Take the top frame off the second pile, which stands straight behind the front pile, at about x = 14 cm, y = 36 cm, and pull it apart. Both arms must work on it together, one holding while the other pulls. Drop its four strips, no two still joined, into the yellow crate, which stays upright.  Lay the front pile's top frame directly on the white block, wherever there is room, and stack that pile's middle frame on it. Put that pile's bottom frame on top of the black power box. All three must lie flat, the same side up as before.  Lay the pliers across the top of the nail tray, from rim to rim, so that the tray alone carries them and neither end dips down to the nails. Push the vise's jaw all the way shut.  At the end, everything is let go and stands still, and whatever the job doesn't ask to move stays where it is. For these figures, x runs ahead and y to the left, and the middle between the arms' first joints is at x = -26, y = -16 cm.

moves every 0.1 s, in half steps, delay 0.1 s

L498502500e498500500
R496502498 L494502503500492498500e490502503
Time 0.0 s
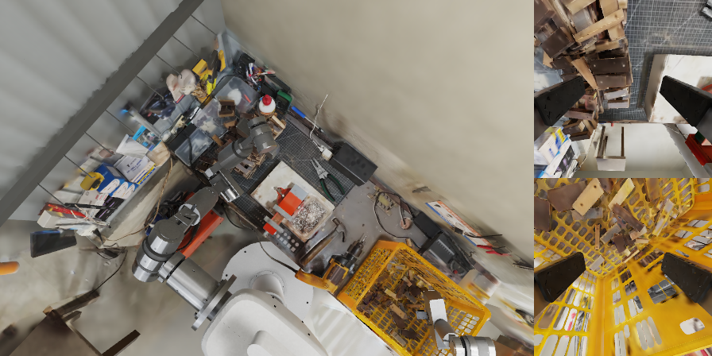C581 R650846189517596521481482597094e658817117 L493845335500600499578500438094e454823305

R496502498 L484506504498484498500e478504505
L476510503496478498500e469506508
R496500498 L470514503494472497500e460506507
L464516504492468497500e451508508
L460514505492464497500e445506508
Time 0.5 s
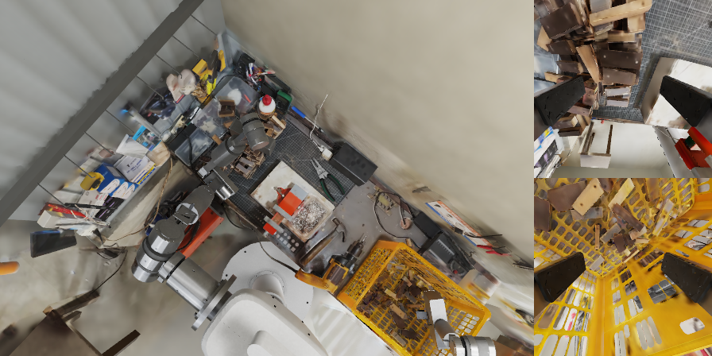C581 R650846189517596521481482597094e658817117 L488847335502600495589496455094e447824306

L454512505492458497500e439506509
L452512504490456497500e434504508
L450510502490454499500e430502508
L452504502490452499500e432498506
L450502500490452499500e430496504
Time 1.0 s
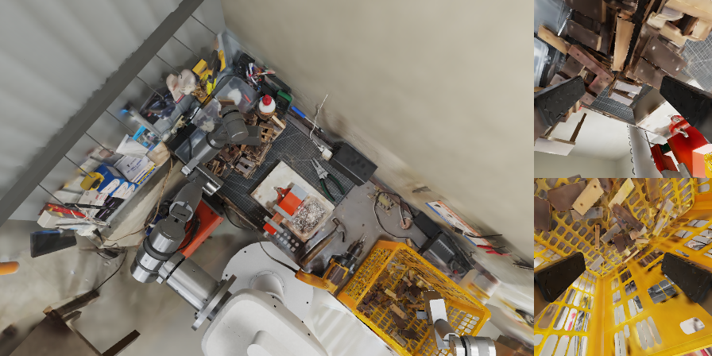C581 R650846189517596521481482597094e658817117 L476850336507599487600492496094e430824308

L450498500490454499500e430494504
L453494497490456499500e434490504
L457492497490456501500e436488503
L461490496490458501500e440486503
L463488496492462501500e446486502
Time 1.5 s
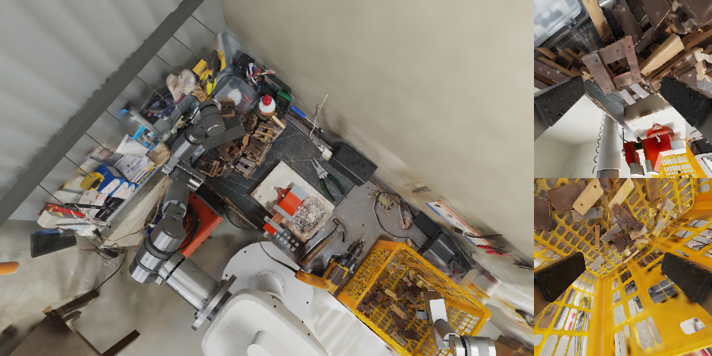C581 R650846189517596521481482597094e658817117 L464850335514597482591495541094e413823309

L467486496492468501500e452486502
L475488497492474501500e462486502
L480488498494478501500e468488502
L486490498496484500500e478492501
L492494499498492500500e486494500
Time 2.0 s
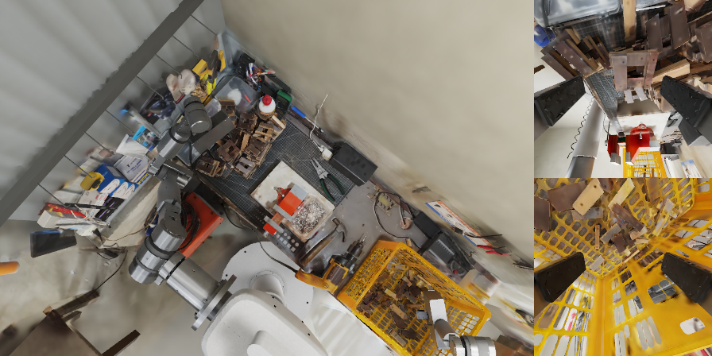C581 R650846189517596521481482597094e658817117 L456847334518596479577500564094e402820310

Le494498501
hold
hold
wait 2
R496490502502496502460 L504508496502500500460
R493478505506490503460 L505518493502500500460
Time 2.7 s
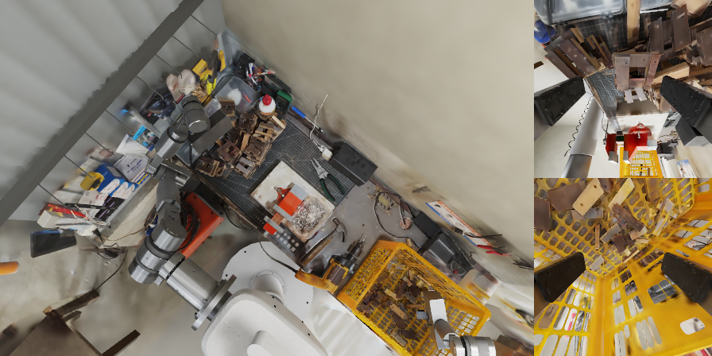C581 R650846189516596522481482596085e658817117 L456847334519596479576500566084e401819309

R491474507506488503465 L503522494500500500468
R491474507506488503481 L504520496500500500484
R491474507507488505492 L505522493500500500493
R495484505504494504500 L504512496
R495484505504494502500 L502510498
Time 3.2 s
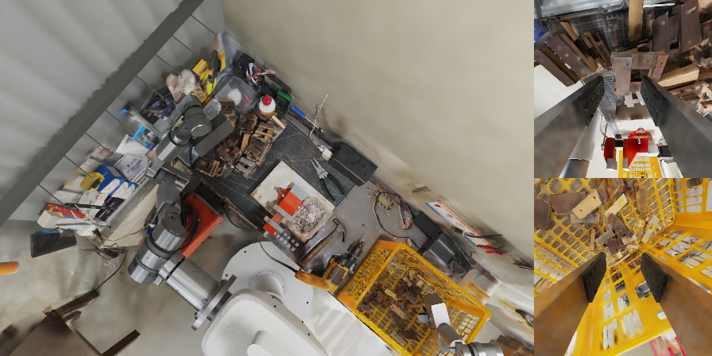C581 R647840190510596527472476593041e659816116 L457851333519596479575500566044e400822307

R493478507506490503500 L504512498
R491474507506490503500 L504514496
R491474505506490503500e497502510 L504516496
R491474507507488505500e497502508 L502516496
R493486505504492504500 L502508498
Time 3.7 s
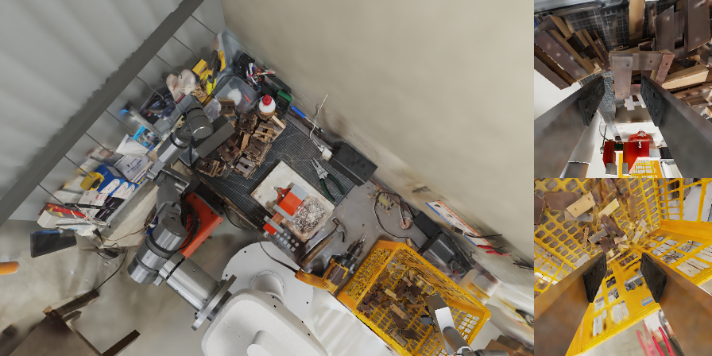C581 R645833192505594534464470588041e660815117 L457855332519596480575500566043e400824305

R495484505504494502500 L502508498e513510492
R491478505504490504500 L504512498e513514490
R491474507506488503500 L504516496
R491472507506488503500 L504516496
R491472507507490505500 L502514496
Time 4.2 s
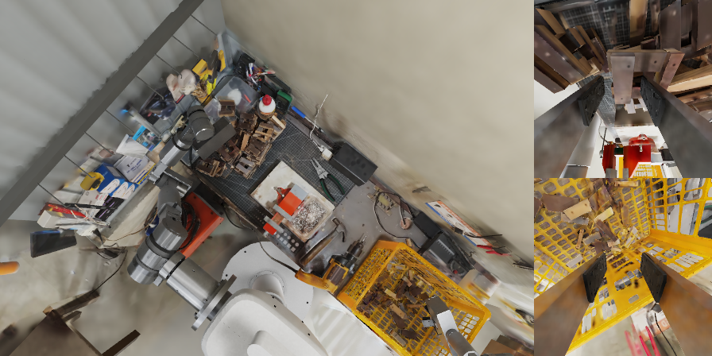C581 R643828193498593538457465583041e660814118 L458858332519596480575500566043e401826303

R495486505504494504500 L502508498
L500502500500500500460
Re495506507 L500500500500500500460
Re495506509 L500500500500500500477
L500500500500500500480
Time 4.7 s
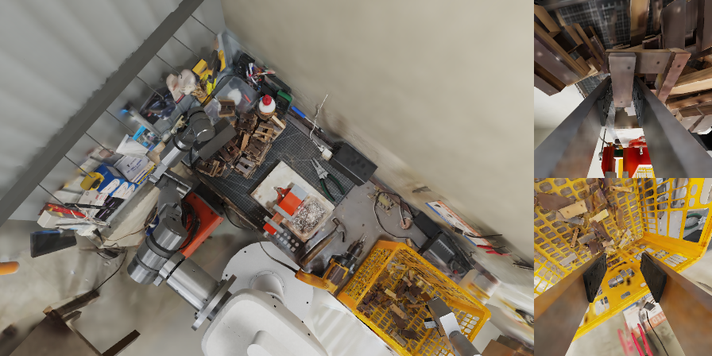C581 R642825194495591540455462580041e661813119 L458859331519596480575500566021e401827302

L500500500500500500480
L500500500500500500480
R489472507506488503500 L507472495498502498490
R479444512515476508500 L517446490495504495490
R476432517517472510500 L540434477488508485490
R476434517515472510500 L556434463482512480490
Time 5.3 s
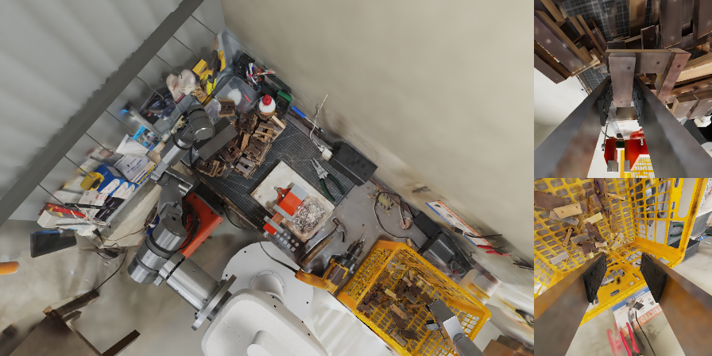C581 R639818195486588545448455573041e661812121 L461853329521595475577500564021e404825304

R476436515515472510500 L562434463479512478490
R474434515517472510500 L560434463479512478490
R474434517517472510500e499490546 L560434461481514478490
R474434517517470510500e498488553 L562432459481514478490e527480523
R485464508509484505500 L534462478488506487490e504484516
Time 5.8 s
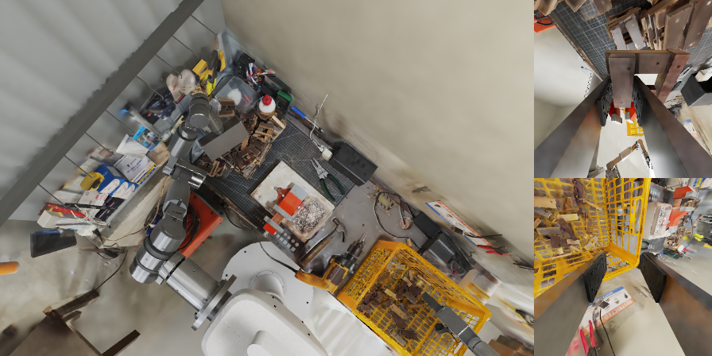C581 R632800200465578551436440548041e663808129 L477836318535582455583495555021e416823310

R496490502 L507490495
hold
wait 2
L512498499500502498490e508498501
L549498488497508490490e527500503
L598494475494516483490e551500504
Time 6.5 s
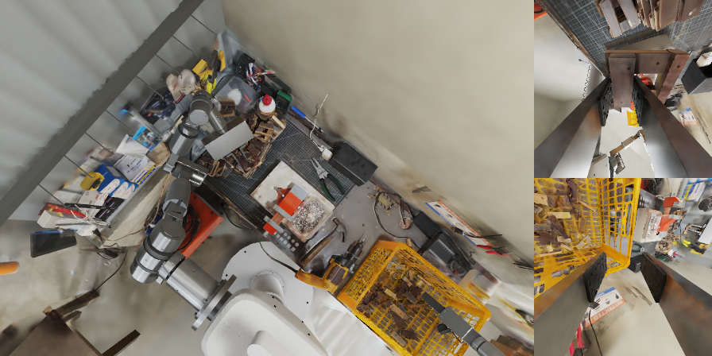C581 R631797201462577552435438544041e663807133 L482832316538579451584493553022e419821311

L642490459493524475490e577498505
L676482441492530467490e599496503
L706474418492534463490e619488498
L723468396495536460490e634478494
L731462371501538460490e645466487
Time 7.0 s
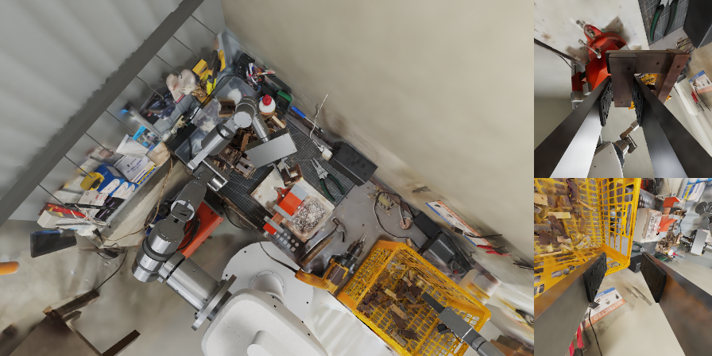C581 R631797201462577552435438544041e663807133 L526829300543564436590471531021e442819311

L730458348508538461490e653452480
L722458331513538460490e656438470
L703464319517536460490e648430459
L682468314523536459490e641420451
L657478323530532462490e628414445
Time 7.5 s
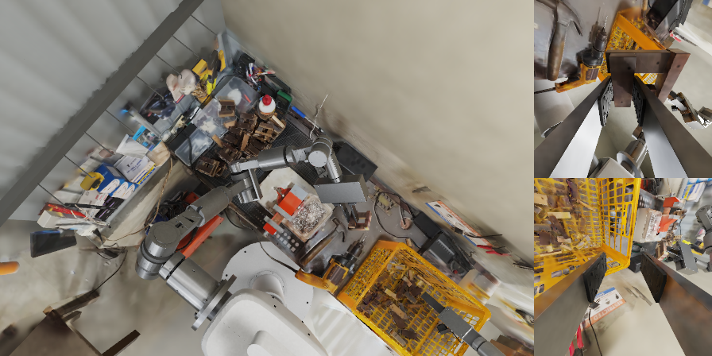C581 R631797201462577552435438544041e663807133 L584820258540555427578437495021e480805304

L632484338534530462490e612416439
L612488352534528464490e597418436
L588490375533524468490e577426439
L567492402529520470490e558440447
L546496432522514477490e538458461
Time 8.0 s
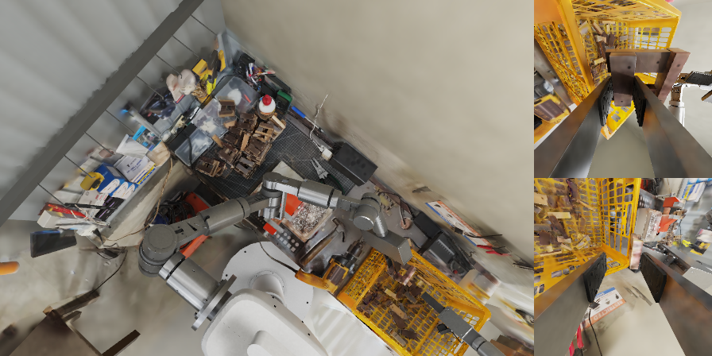C581 R631797201462577552435438544041e663807133 L615817219542563434548423457021e507785289

L528496461513508488490e521474475
L511498487504502496490e509490491
hold
hold
hold
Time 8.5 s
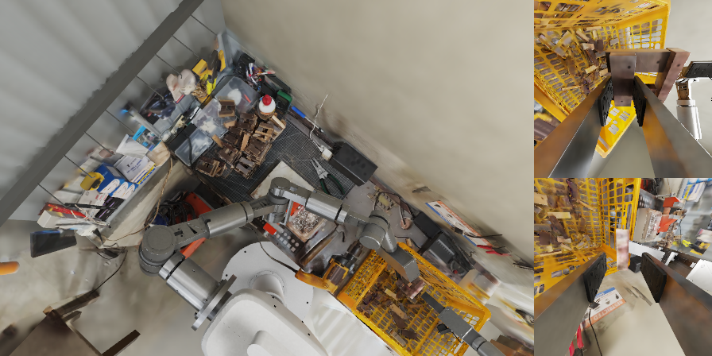C581 R631797201462577552435438544041e663807133 L620816212544564438538424448022e512779284

hold
R495510505
R491520509
R489524511
R487522512498500500500
R487522512
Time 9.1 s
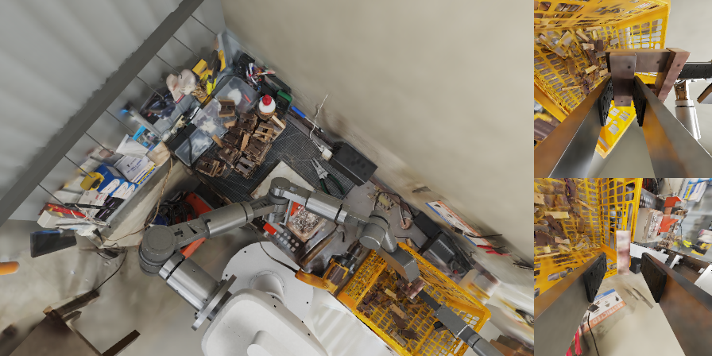C581 R629801202462577551435438544041e661810133 L620816212544564438538424448022e512779284

R491516509
R491516509498500500500e487512514
R491518511e486514516
R491518513
R491518511
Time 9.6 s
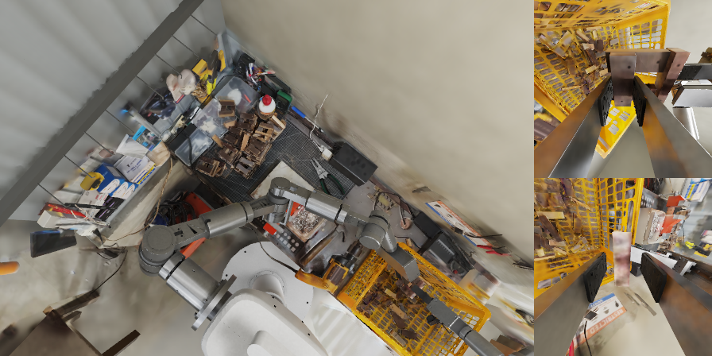C581 R626806206461577550435439545041e658813135 L620816212544564438538424448022e512779284

R493512507
R496504502500500500460
R500500500500500500460
R500500500500500500479
R500500500500500500482
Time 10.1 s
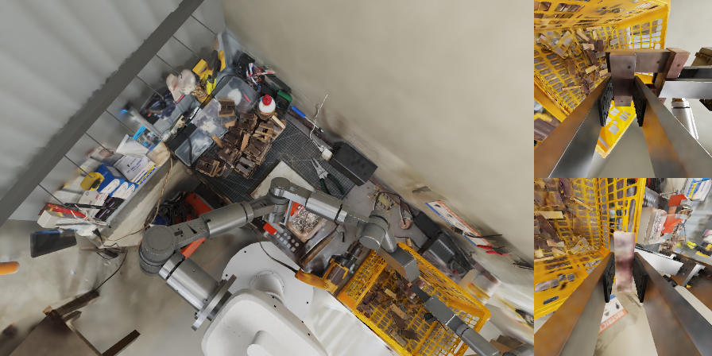C581 R625807206462578550435439545019e657815135 L620816212544564438538424448022e512779284

R500500500500500500482
R500500500500500500482
R507486491
R514472482
R520470478
R523472475
R514484484
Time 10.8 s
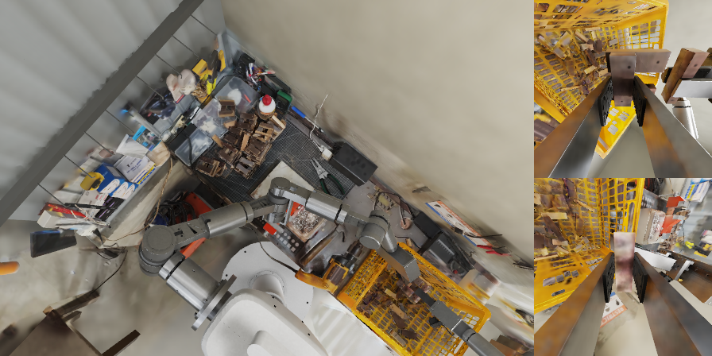C581 R628803203462577550435439545019e659812134 L621815212545564438538423448022e512779284

R504496496
hold
hold
R500500500500500500518
R500500500500500500518
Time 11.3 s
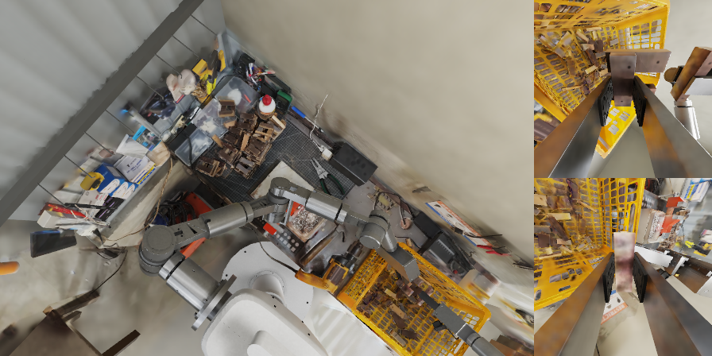C581 R629802202462578550435439545023e660811134 L620815212544564438538423448022e512779284

R500500500500500500510
hold
hold
hold
R501506510
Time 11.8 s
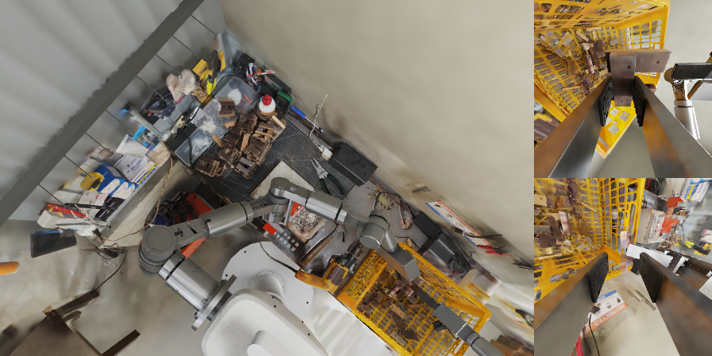C581 R629802202462578550435439545036e660811134 L620815212544564438538423448022e512779284

R502512520
R503514524
R503514526
R502510518
R500512516498502500500
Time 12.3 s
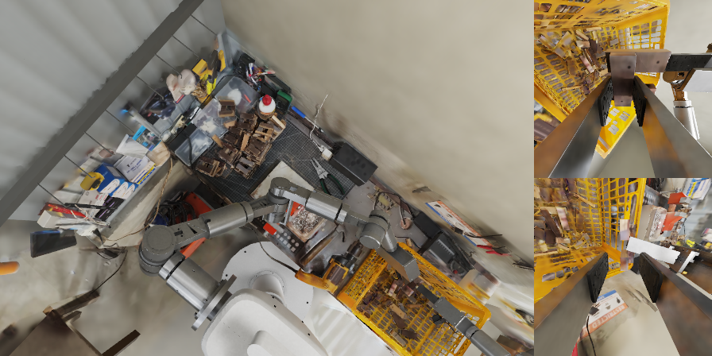C581 R630804206462578550435439545036e659812135 L620815212544564438538423448022e512779284

R496518519
R494520519
R494520517
R490520515e481520510
R489518513e481520510
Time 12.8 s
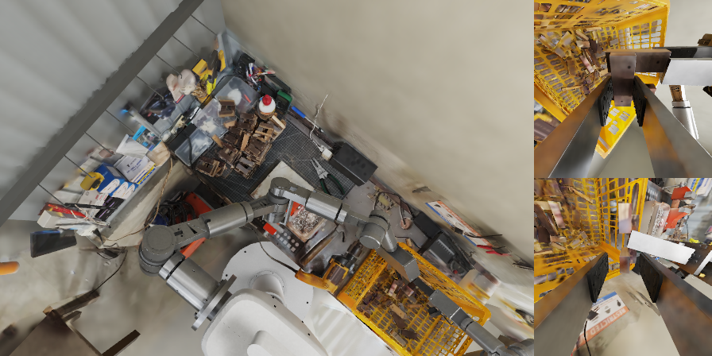C581 R629809211462578550435439546036e657814136 L620815212544564438538423448022e512779284

R495510507500500502464
R498504500500500502464
R500500500500500500483
R500500500500500500490
R500500500500500500490
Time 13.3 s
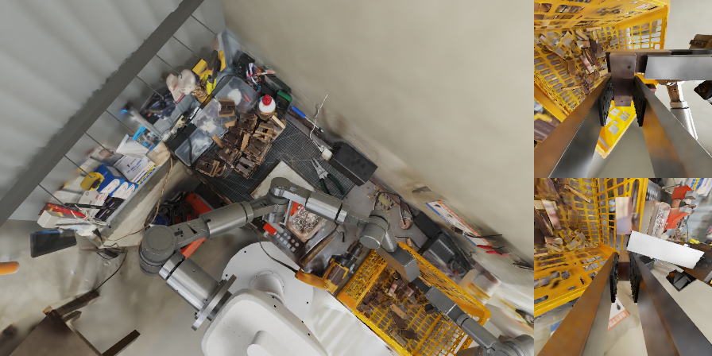C581 R628811212461578550436439546011e655817137 L620815212544564438538423448022e512779284

R500500500500500500490
R505506495
R511512493
R513514490
R513512490
R509508493
R507502493
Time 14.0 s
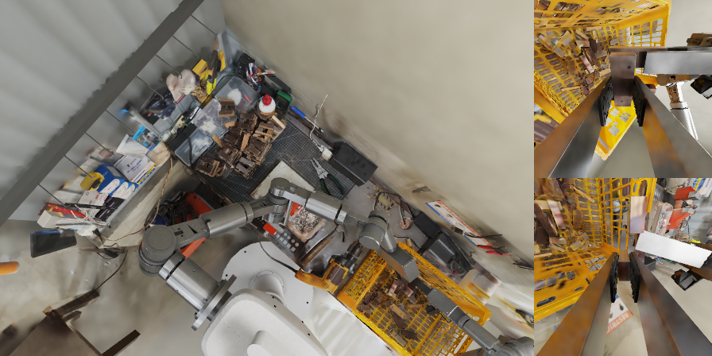C581 R630813211461578550436439546011e655818134 L621816212545564438538423449022e511779284

R509498493
R511496491
R509496491
R507498493
R505498495
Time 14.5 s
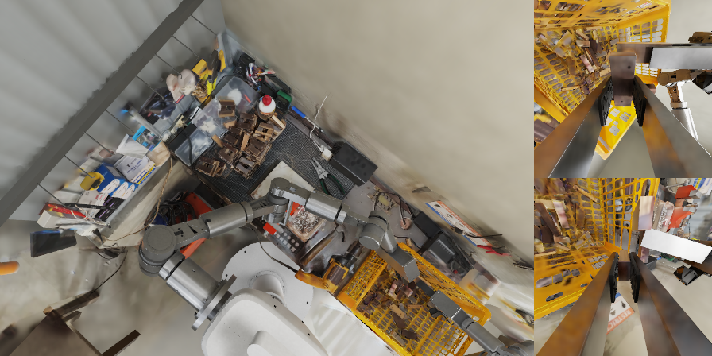C581 R632813209462578550436439546012e656817132 L620816212545564438538423449022e511779284

R511486489
R516476480
R511482489
R504494498
hold
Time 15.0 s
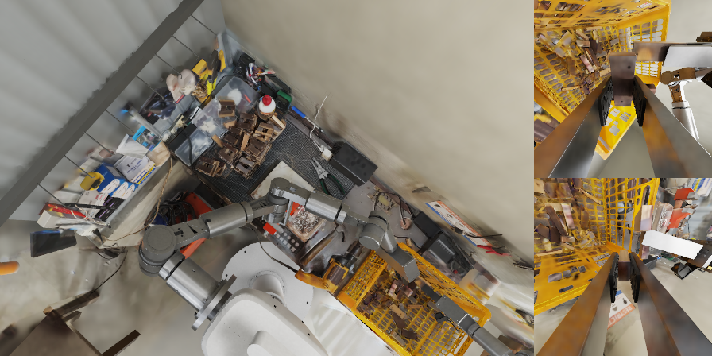C581 R635810206462578550436439546012e658815131 L620816212544564438538423449022e511779284

hold
hold
R500500500500500500525
R500500500500500500525
R500500500500500500513
hold
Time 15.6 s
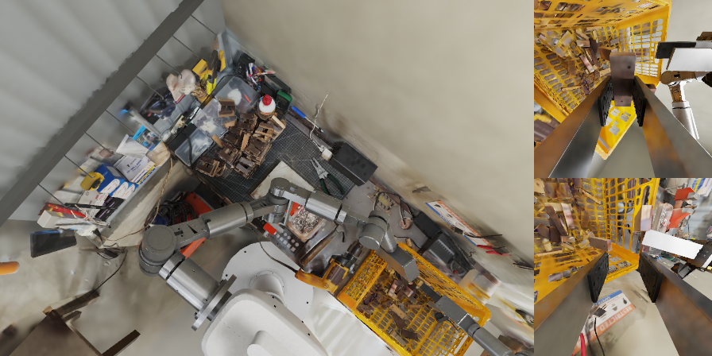C581 R635810206462578550436439546036e658815131 L620816212544564438538423449022e511779284

hold
hold
R489498495
R477496491
R475496489
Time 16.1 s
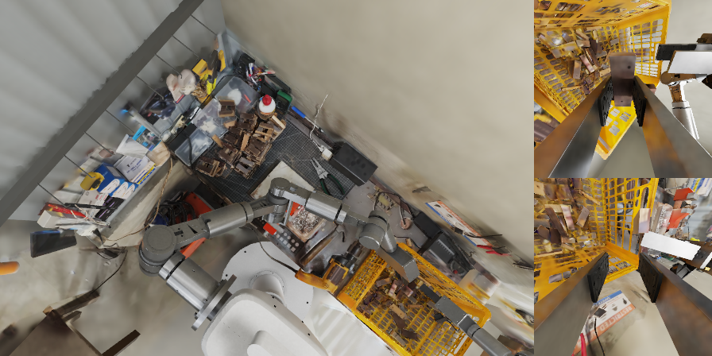C581 R634809205462578550436439547036e657815131 L620816212544564438538423449022e511779284

R475496489
R475496489
R481498494
R481500496
R475502495
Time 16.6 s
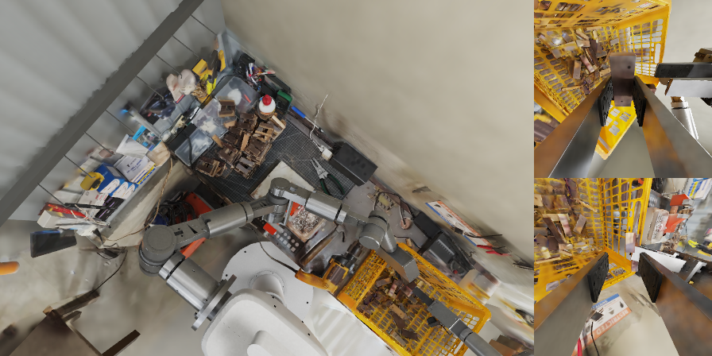C581 R628808203462578550436439546036e656816132 L620816212544564438538423449022e511779284

R471502493
R475502495
R484510504
R489518511
R489520513
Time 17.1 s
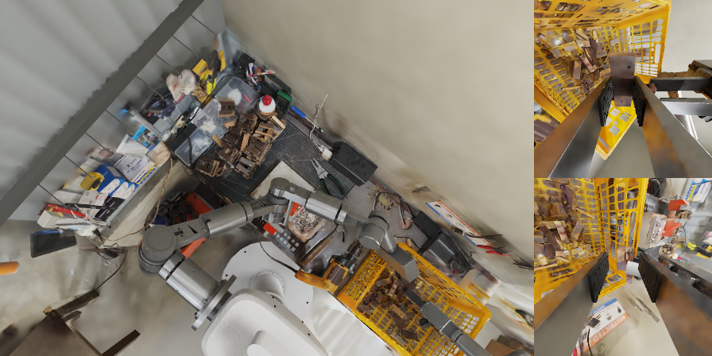C581 R622809202462578550436439546036e655818133 L620816212544564438538423449022e511779284

R500500500
R500500500500500500500
R500498498
R502494496
hold
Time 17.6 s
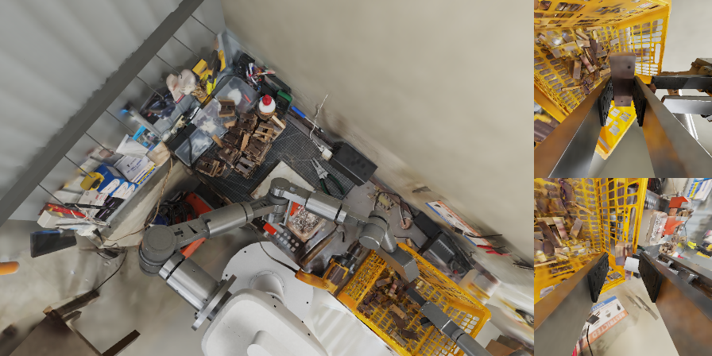C581 R623808203463578551435439546036e655817133 L620816212544564438538423449022e511779284

hold
hold
R496510502
R493518505
R493522505500498500500
R493522505
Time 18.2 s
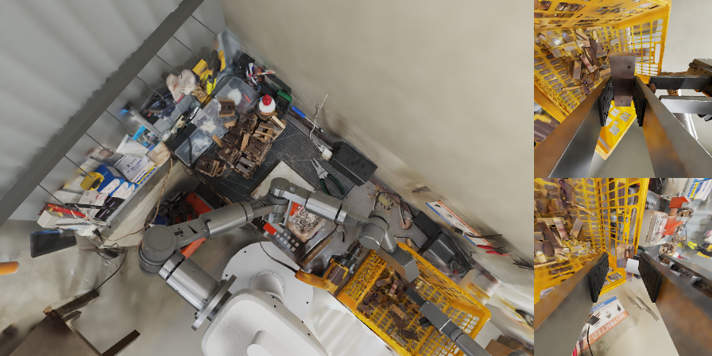C581 R623809203463578551435439546036e655818133 L620816212544564438538423449022e511779284

R500500500500500500500
R500500500
hold
hold
hold
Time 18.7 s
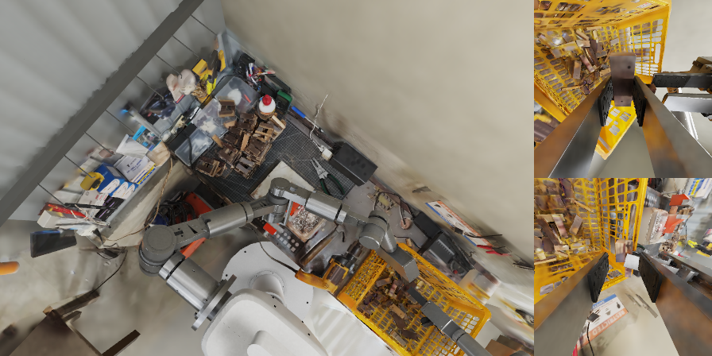C581 R624808204464577552435439546036e656816132 L620816212544564438538423449022e511779284

Re515490474
Re528478450
Re532472444
Re534466442
Re537460435
Re538454429
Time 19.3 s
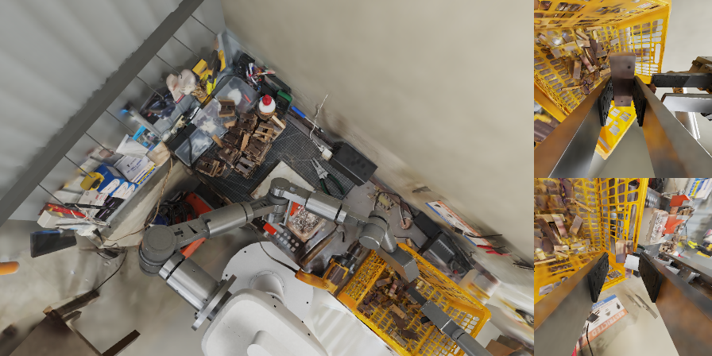C581 R624808204464578552435439545036e661812124 L620816212544564438538423449022e511779284

Re538450429
hold
hold
hold
hold
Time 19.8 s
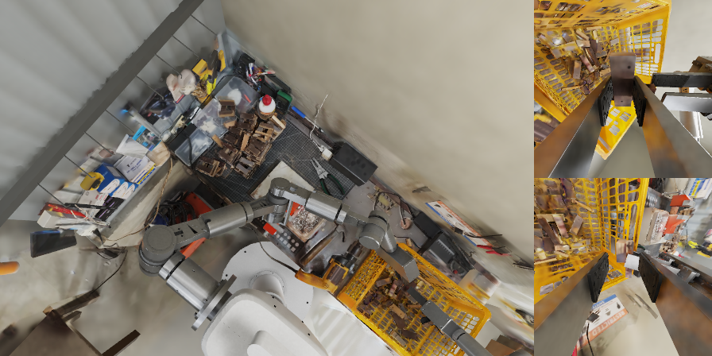C581 R624808204464578552435439545036e666806116 L620816212544564438538423449022e511779284

hold
hold
hold
hold
hold
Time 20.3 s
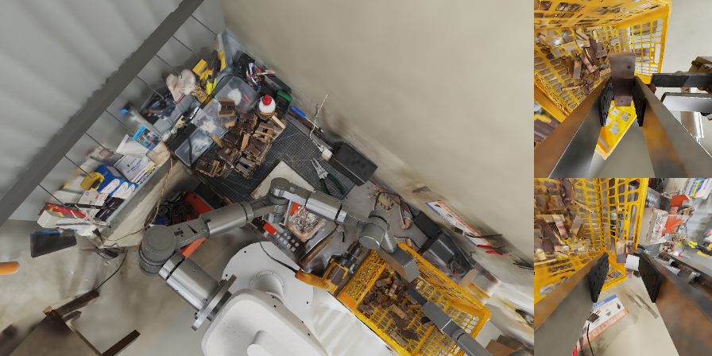C581 R624809204464578552435439546036e667805114 L620816212544564438538423449022e511779284

hold
R494508501
R490518501
R488522501500498502500
R488520501e481528510
R494512501e484524518
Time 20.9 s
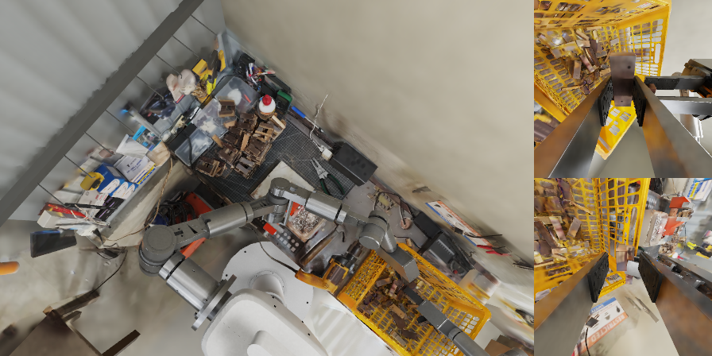C581 R622811204463577552435438545036e666807113 L620816212544564438538423449021e511779284

R498504500500498500464
R500500500500498500464
R500500500500500500484
R500500500500500500489
R500500500500500500489
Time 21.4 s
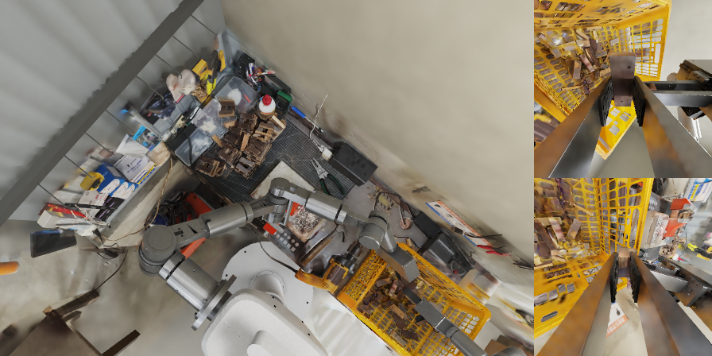C581 R621813204462577551435439544011e664810114 L620816212544564437538423449021e511779284

R500500500500500500489
R506506497
R509510493
R511510491
R511510491
R509508493
R507504495e494508503
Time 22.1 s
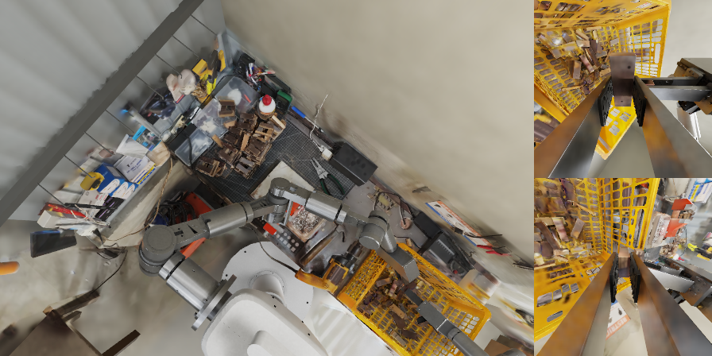C581 R623815202462577551435438544011e663810111 L621816212545564438538423449021e511779284

R507502493e494508503
R507502493
R507500493
R507500493
R505502495
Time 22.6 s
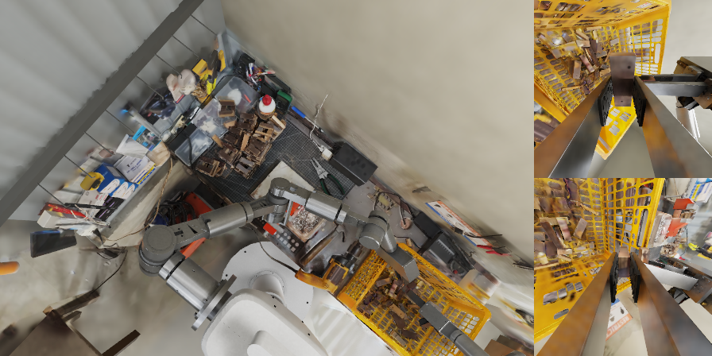C581 R625815201462577552435438544011e662811110 L620816212545564438538423449021e511779284

R509490489
R514478484
R511486489
R504496498
hold
